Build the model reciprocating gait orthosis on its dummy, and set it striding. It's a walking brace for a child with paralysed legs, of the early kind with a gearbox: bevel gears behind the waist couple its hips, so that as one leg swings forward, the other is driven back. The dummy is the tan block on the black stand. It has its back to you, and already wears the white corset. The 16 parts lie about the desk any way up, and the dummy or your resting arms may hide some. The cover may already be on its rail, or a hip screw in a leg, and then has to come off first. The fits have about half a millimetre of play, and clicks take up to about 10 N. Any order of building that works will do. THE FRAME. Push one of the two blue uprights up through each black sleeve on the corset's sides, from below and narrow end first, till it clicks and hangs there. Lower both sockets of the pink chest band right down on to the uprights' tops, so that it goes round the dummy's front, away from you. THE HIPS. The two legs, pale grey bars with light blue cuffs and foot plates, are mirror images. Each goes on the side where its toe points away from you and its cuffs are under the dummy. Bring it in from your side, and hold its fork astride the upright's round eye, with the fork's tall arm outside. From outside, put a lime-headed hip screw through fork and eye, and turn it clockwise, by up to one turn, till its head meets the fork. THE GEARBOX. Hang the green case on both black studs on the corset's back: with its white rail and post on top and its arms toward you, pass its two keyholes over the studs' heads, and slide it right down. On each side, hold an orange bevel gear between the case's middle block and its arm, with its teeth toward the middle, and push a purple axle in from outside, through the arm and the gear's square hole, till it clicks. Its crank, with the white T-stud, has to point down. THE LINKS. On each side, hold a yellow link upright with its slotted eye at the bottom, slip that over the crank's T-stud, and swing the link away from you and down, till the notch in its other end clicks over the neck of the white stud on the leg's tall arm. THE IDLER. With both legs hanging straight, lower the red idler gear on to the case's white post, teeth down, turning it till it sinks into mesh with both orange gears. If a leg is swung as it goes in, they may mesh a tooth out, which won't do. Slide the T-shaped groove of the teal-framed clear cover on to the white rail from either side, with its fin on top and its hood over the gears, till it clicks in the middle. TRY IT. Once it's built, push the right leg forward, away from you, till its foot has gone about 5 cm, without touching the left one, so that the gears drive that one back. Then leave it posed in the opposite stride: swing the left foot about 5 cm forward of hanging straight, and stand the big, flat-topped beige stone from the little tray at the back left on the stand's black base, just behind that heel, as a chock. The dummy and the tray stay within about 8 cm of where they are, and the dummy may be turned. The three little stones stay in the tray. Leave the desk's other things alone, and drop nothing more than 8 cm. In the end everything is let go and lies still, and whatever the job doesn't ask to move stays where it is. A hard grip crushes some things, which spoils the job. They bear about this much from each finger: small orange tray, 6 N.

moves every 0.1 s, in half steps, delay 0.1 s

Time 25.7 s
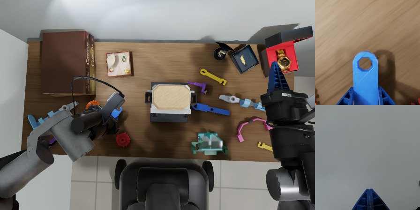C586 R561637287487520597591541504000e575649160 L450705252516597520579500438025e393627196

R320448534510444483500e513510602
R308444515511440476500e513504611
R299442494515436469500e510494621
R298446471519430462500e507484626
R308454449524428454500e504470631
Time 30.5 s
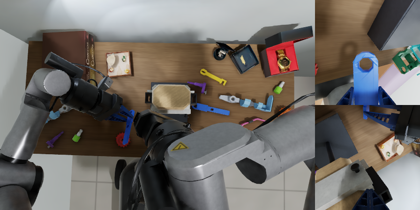C586 R493636253476591533413465534000e570590243 L470690248565568466574453548025e407631213

L528490500471478490490
L529488502471476490490
L529488502473476491490
L525490505473476491490
L525492505473476491490e504502500
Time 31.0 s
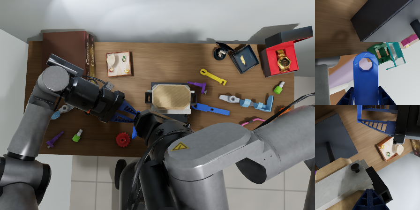C586 R493636253476591533413465534000e570590243 L476687249576555465559463571025e410633214

L526490508473476491490e501502498
L523494508473476494490
L524492514474474492490
L524490514475474491490
L521492519475472491490
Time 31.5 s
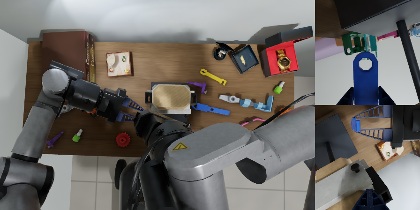C586 R493636253476591533413465534000e570590243 L482683252587541473538479590025e411635212

L522492522477472492490
L519494523480472491490
L518492522484476491490
L514496515488482493490
L511496513492486493490
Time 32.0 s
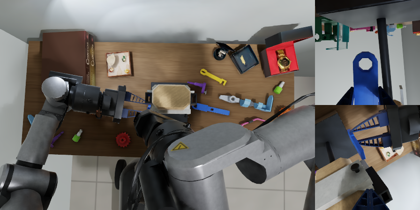C586 R493636253476591533413465534000e570590243 L487681258594532487515493599025e411638208

L507498511494488494490
L507498511494490494490
L508498509496492495490
L506498510495490497490
L506498510495490497490
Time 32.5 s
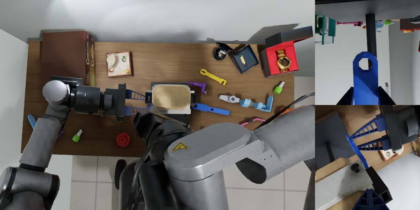C586 R493636253476591533413465534000e570590243 L488681261596528495506498600025e412640205

L505498507496492495490
L505498503
hold
hold
hold
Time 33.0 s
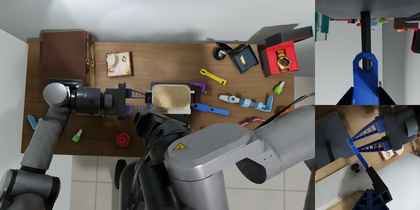C586 R493636253476591533413465534000e570589243 L489681262597526497503499600025e412640204

R499504502 L502496501
R499508502 L500494500
R501508503e513472498 L500494500
R499508502e514462499 L497494501
R503506506 L497492501
R500508504 L497494501
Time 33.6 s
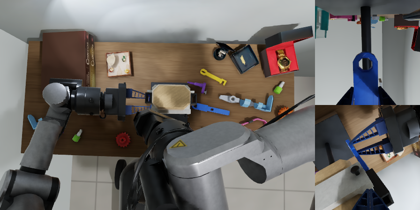C586 R492638253476591533413465534000e571586243 L489679262597525497503500600025e411640204

R500508504e508478498 L497496501
R499510502e508472498 L497496501
R502506504 L499494502
R501504503 L500494500
L498494499
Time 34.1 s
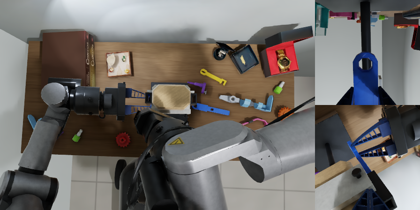C586 R492640254476591533413465535000e572582242 L489677262597525497503500600025e411640203

L497496501
Re503488499
Re503488499
hold
hold
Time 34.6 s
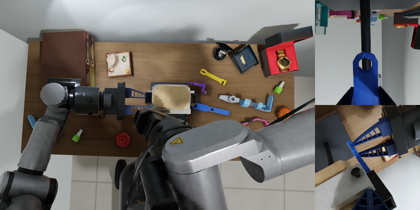C586 R492640254476591533413465534000e572581242 L489677262597526498503500600025e410640203

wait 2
R499502497 L500494500
R500504500 L500488500
L500486500
L500488500
L500488500
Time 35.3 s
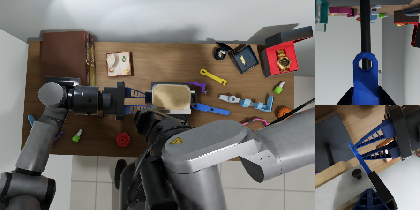C586 R492640254476591533413465535000e572581242 L489674262597526497503500600025e409639203

L500488500
Re503484499 L500480500
Re504482498 L500472500
L502468501
L502472501
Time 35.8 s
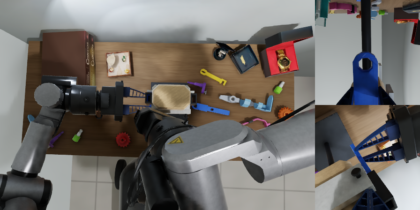C586 R492640255476591533413465534000e573580242 L489669262597526497503500600025e407638202

L500472500
L500474500
L500484500
L502482501
L502474501
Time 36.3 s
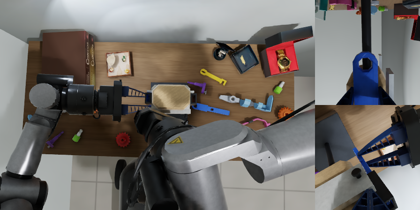C586 R492640254476591533413465534000e573579242 L488666262596527498502501600025e405637201

Re501486498 L503474502
Re501484498 L503478502
L503480502
L503478502
L503482502
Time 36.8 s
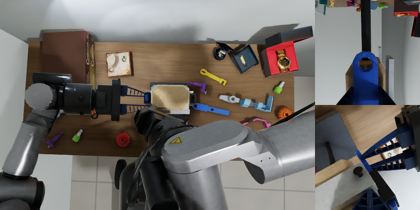C586 R492640254476591533413465534000e573577242 L488661262596527498502500600025e404636201

L503484502
L503484502
L503482502
L503484502
L503484502
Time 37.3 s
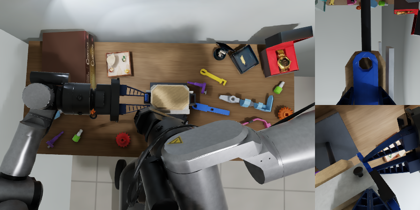C586 R492640254476591533413465534000e573577242 L488659262596527498502500600025e403635201

Re501486498 L504484500
Re501484498 L504484500
L502486501
L502486501
L504488500
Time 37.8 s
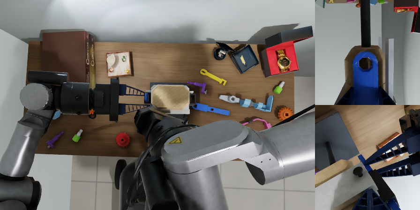C586 R492640254476591533413465534000e573576241 L488657262596526498502500600025e402635201

L504494500
L502500501
L502502501
L504506500
L504508500
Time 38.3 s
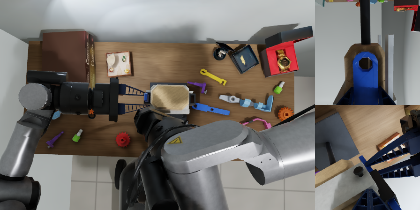C586 R492640254476591533413465534000e573575241 L488656262597526498503500600025e402634201

L504506500
L504506500
L503506499
L503506499
L503506502
L503506502
L503506499
L503506499
L504506500
L503506502
L502506501
L503508499
L504506500
L503504499499500502514
L504502498499500502505
